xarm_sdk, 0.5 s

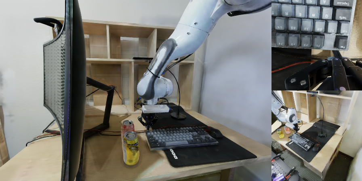R 560 227 31, 0 2 -100, -1 100 2, 0. Camera 13 388 367, 97 -15 -16, -15 -99 0
arm.set_servo_cartesian([559.8, 227.3, 30.6, 179.0, 0.0, -179.7])
arm.set_gripper_position(0)

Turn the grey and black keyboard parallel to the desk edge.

arm.set_servo_cartesian([538.1, 226.7, 30.7, 180.1, -0.2, -180.2])
arm.set_gripper_position(3)
